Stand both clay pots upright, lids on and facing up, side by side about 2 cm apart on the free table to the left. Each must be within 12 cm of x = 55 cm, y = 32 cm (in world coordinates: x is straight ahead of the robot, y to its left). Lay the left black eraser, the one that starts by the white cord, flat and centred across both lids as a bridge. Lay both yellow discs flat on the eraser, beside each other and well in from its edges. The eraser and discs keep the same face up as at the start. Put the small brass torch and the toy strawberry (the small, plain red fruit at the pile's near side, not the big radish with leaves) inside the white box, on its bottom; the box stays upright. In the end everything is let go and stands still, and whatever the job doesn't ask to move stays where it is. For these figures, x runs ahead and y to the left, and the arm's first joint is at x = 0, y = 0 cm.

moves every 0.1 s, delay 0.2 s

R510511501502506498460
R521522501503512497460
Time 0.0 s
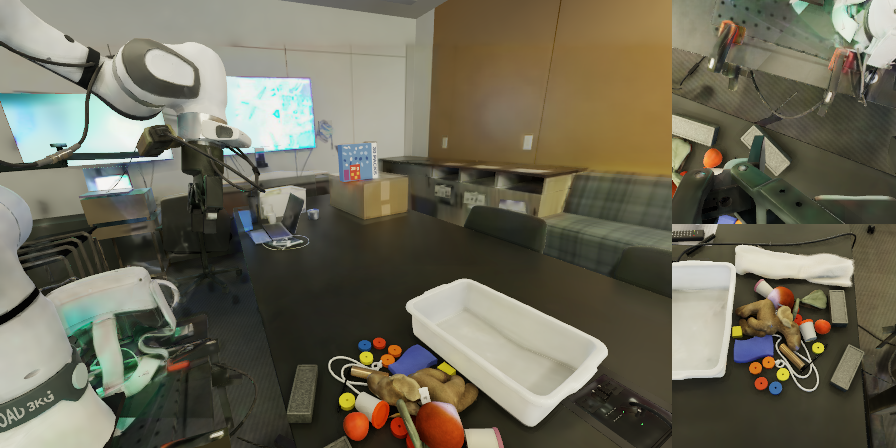C517 R432545375493595470436518574084e363445307

R524525501503514496460
R529531500504517496469
R532533501504519496479
R528529501504517496489
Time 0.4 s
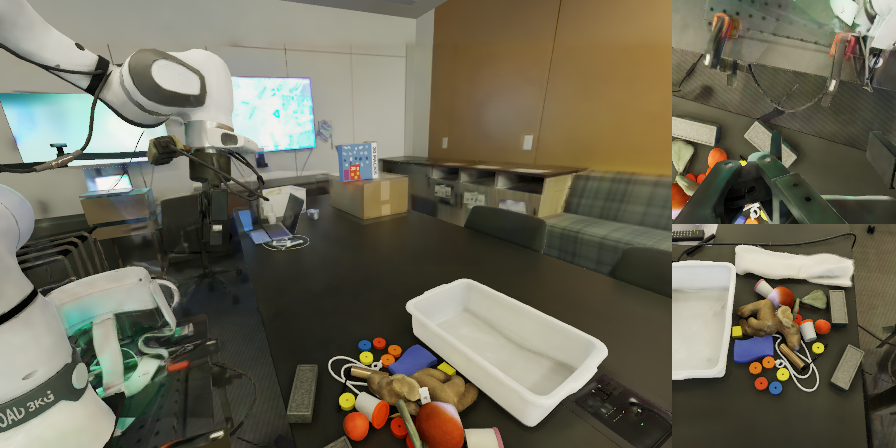C517 R438551376494596474445518581051e365444310

R530530501504517496500
R532531502504518495500
R529528501504517495500
R530530501503517495500
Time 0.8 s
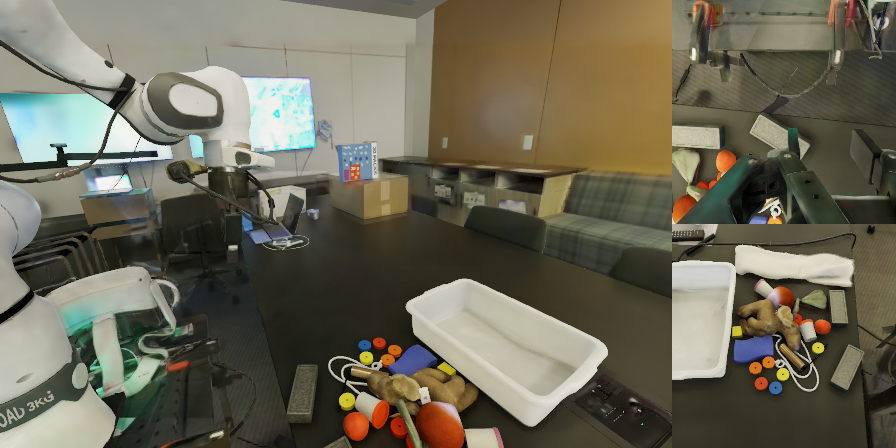C517 R446560376494598480461516591040e371442316

R532532501503518495500
R529529501503516495500
R530531500503517495500
R532533501503518495500
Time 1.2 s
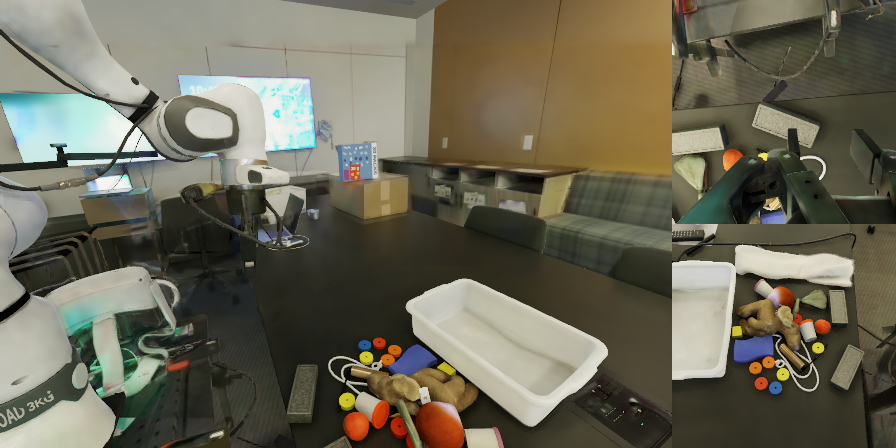C517 R455568377495599486478513597040e379440322

R529530501503516495500
R530532501503517495500
R532534502503518495500
R529530502503516496500
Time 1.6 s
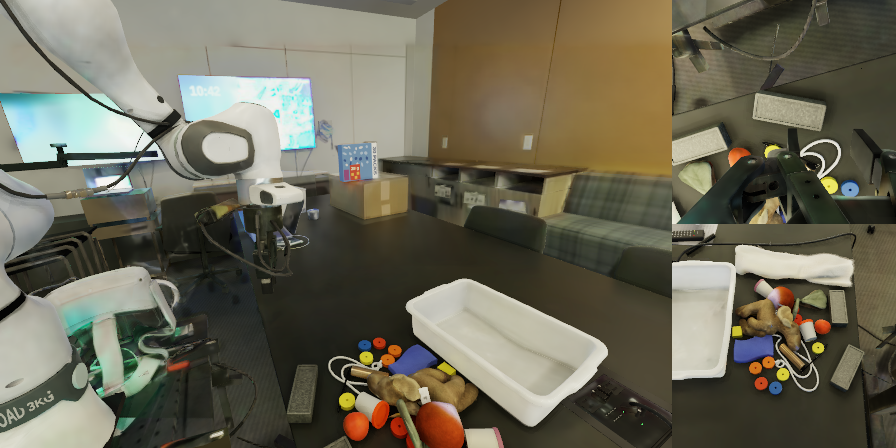C517 R463577376498600490495510599040e389439327

R531532504503517496500
R534533505504518495500
R532529506504516496500
R533531506503513497500
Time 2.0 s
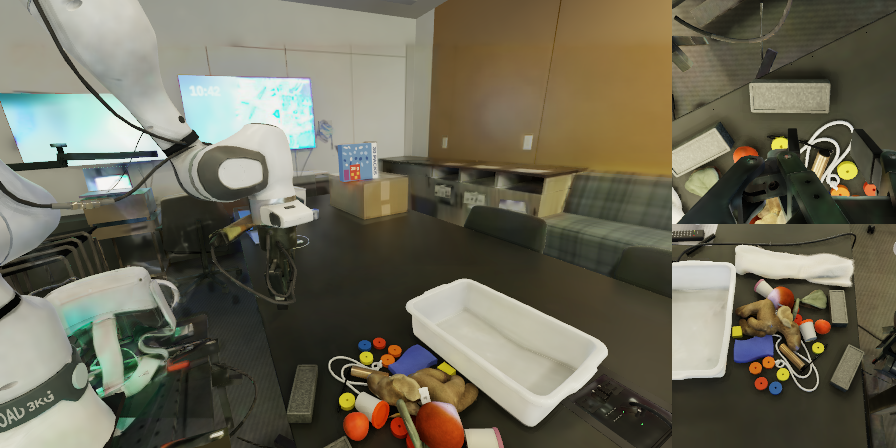C517 R471586376502600493512506599040e401440330

R535533506503510498500
R538535506502508499500
R539538505502507500500
R541539505502506500500
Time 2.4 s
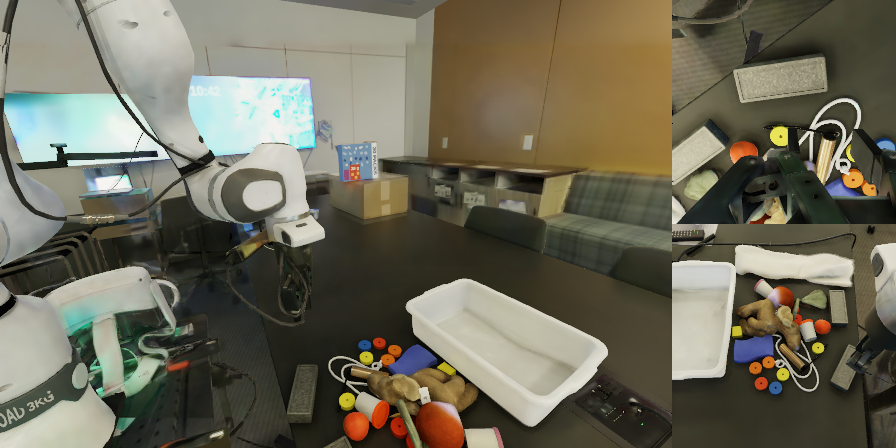C517 R480594376505600496523503597040e415443333

R542540505502505499500
R531530505501503499500
R531531506501503499500
R532531507501503499500
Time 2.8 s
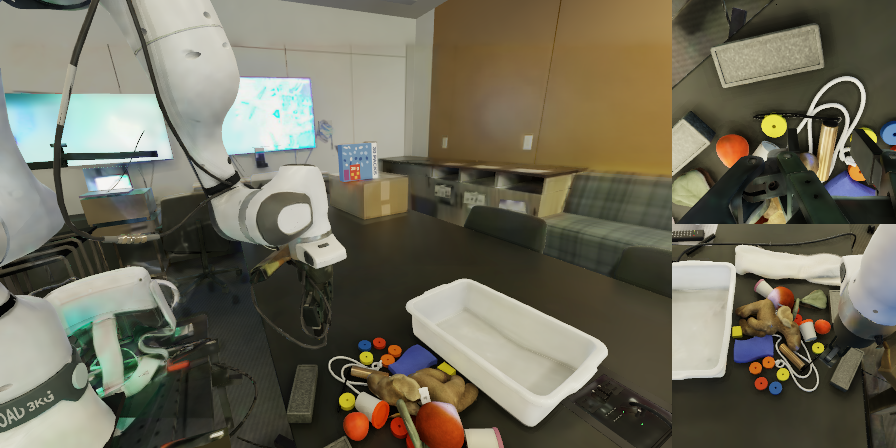C517 R490604376505600497528501596040e430449334

R535532507500503499500
R529527506
R527527506500502499500
R524525505
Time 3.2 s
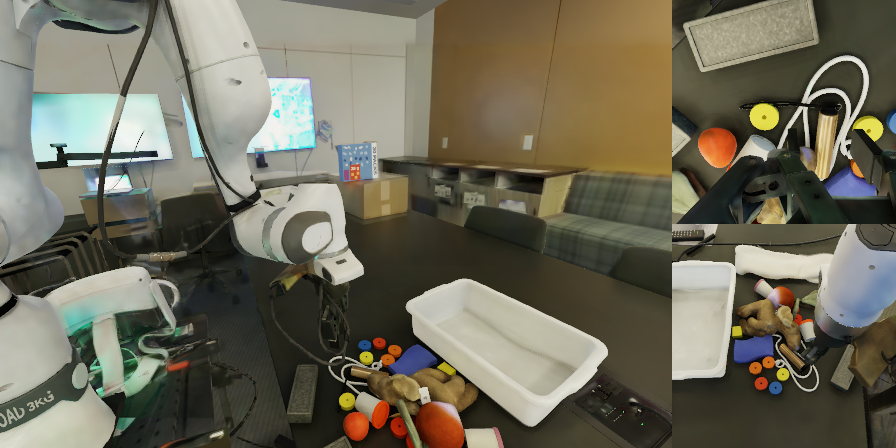C517 R497611377505600498530501595040e439455336

R522523504
R520521503500502498500
R517518503
R515515503
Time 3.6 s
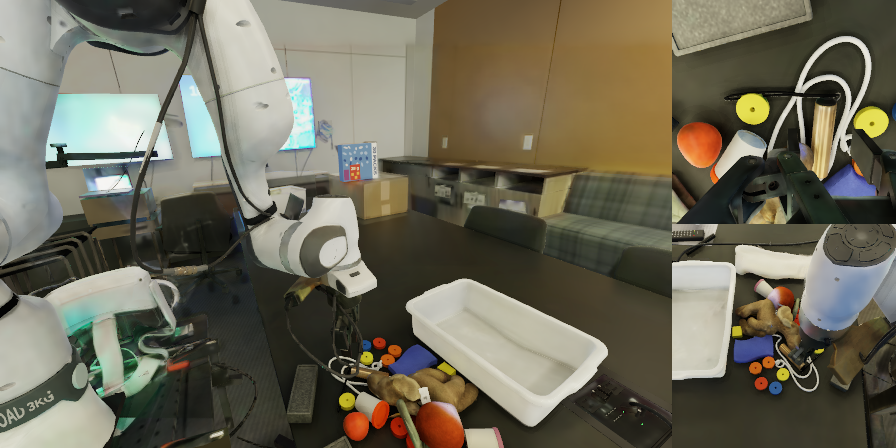C517 R503618377505600498532500595040e446461338

R513512503
R512510503
R510508502
R508509502
